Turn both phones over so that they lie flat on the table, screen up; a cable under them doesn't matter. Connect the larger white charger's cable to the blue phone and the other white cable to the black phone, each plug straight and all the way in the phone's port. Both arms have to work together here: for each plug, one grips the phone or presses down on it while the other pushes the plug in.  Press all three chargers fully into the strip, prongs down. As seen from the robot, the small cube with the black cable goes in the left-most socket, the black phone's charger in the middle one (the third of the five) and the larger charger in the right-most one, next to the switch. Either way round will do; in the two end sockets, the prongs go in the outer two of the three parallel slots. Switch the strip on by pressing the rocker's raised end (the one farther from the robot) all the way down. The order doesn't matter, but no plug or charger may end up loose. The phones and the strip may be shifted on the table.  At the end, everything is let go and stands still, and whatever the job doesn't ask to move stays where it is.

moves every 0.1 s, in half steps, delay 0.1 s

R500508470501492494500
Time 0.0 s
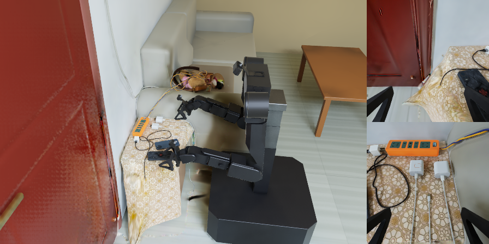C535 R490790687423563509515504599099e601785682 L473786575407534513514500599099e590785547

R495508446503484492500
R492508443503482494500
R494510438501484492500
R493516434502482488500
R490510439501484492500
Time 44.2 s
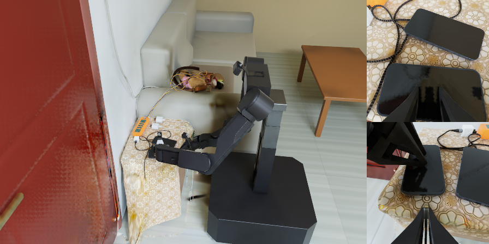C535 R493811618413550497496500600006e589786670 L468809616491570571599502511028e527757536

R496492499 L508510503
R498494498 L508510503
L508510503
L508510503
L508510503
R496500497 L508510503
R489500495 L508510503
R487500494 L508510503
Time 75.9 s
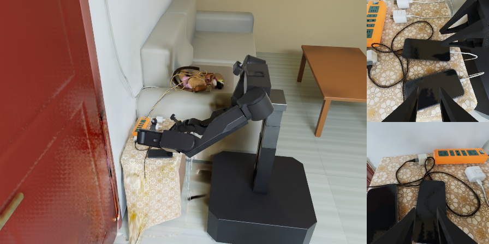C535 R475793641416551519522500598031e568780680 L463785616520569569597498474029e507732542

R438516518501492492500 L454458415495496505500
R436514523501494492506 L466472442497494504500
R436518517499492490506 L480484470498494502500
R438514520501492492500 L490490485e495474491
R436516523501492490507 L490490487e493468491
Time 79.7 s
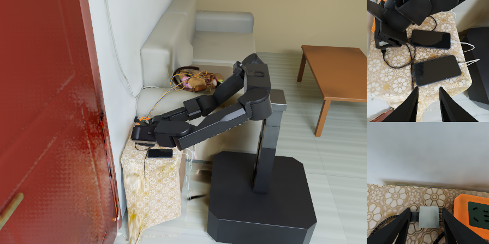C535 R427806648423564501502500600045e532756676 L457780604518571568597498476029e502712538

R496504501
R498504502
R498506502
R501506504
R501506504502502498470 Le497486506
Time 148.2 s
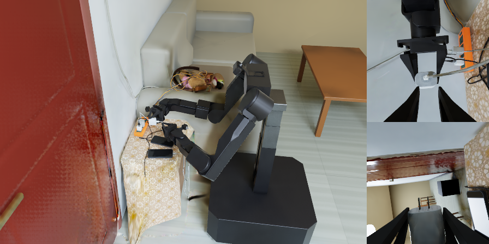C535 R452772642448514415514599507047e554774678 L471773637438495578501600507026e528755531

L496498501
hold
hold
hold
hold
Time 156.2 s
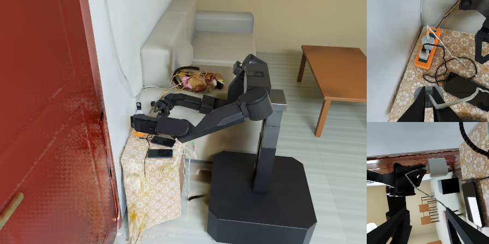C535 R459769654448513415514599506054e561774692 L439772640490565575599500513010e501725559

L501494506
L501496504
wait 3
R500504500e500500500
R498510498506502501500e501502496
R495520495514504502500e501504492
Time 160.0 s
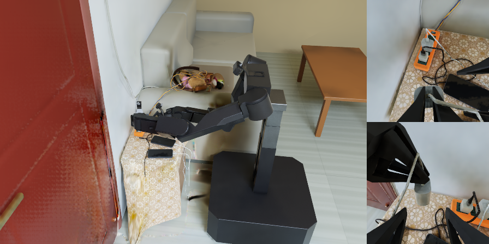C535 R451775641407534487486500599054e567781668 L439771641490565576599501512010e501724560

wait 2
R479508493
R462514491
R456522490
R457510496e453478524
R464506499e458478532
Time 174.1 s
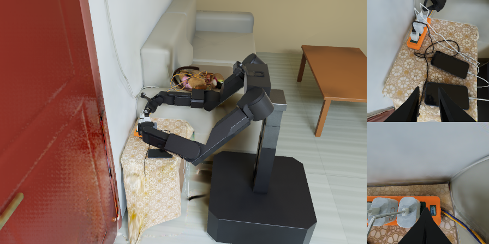C535 R435793699433573510517502598000e546761699 L452768616490565576599500513026e513735531

R500536516503500492500
R498528512503500494500
R492514513
R493514511501500496500
R497520506501500494500
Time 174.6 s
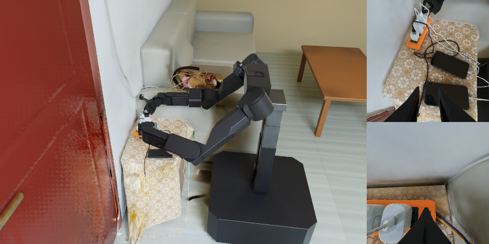C535 R434798702435575511518501598000e543758699 L452768616490565576599500513026e513735531

R499518504
R502514500
R503510496
R503508496
R503508496
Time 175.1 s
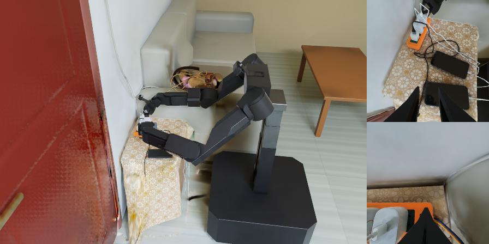C535 R433800704436576512519500598000e541756700 L452768616490565576599500513026e513735531

R503508496
R502506498
R502506500
R502504500
hold
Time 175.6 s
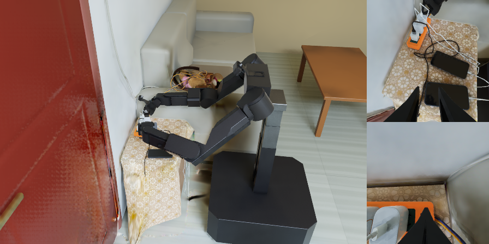C535 R433800703437577512518500598000e541756699 L452768616490565576599500513026e513735531

hold
R500510498
R499518494
R507530495
R512534496
R516536502
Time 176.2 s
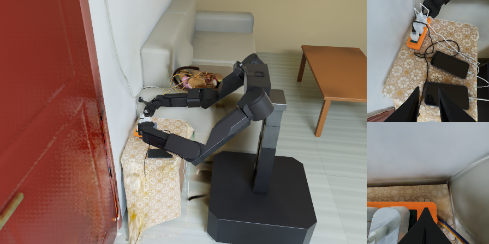C535 R433802702436576512518500598000e541757699 L452768616490565576599500513026e513735531

R520542501
R524550501
R526554501
R528552500499500492500
R528548500499502490500
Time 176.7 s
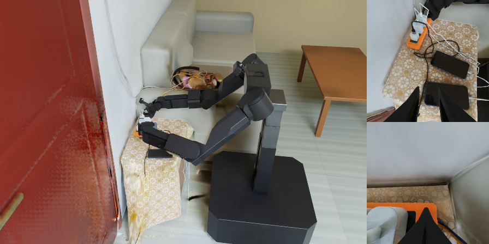C535 R432805702433573512517500598000e542757698 L452768616490565576599500513026e513735531

R520524499499502490500
R510500501499502490500
R500474500499500492500
R490448499
R496418503
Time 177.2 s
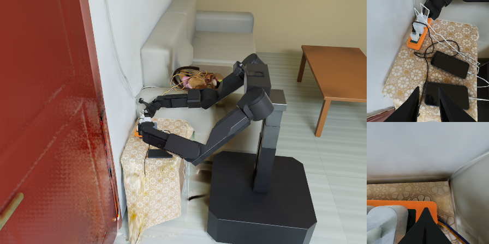C535 R434804702438578511518500598000e541757699 L452768616490565576599500513026e513735531

R503394504
R506380501501496510521
R518386514503496508521
R527396519503496506540
R530400510503494506531
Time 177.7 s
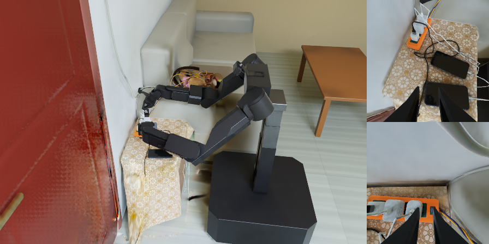C535 R436781698438578508514500599024e542756701 L452768616490565576599500513026e513735531

R519436510501496506520
R508470515501500506506
R507498519
R507502519
R507502521
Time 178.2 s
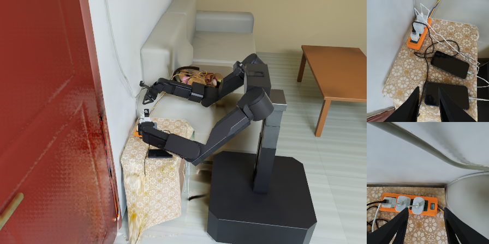C535 R438771697436576507511500599050e543756704 L452768616490565576599500513026e513735531

R507502519
R507504519
R506504511
R503502504
hold
hold
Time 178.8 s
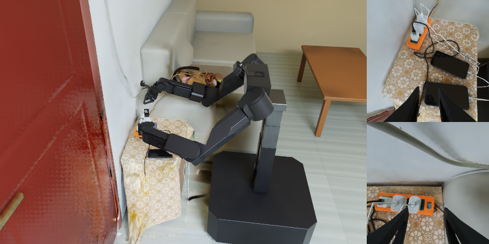C535 R439772699436576508512500599050e544756704 L452768616490565576599500513026e513735531

hold
hold
hold
hold
hold
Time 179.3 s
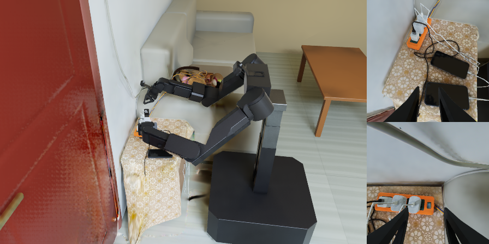C535 R439772699436577508512500599050e544756704 L452768616490565576599500513026e513735531

hold
hold
hold
hold
hold
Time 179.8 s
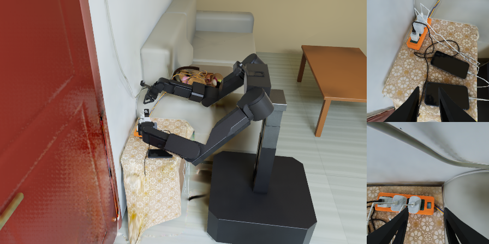C535 R439771699436576508512500599050e544756704 L452768616490565576599500513026e513735531

done
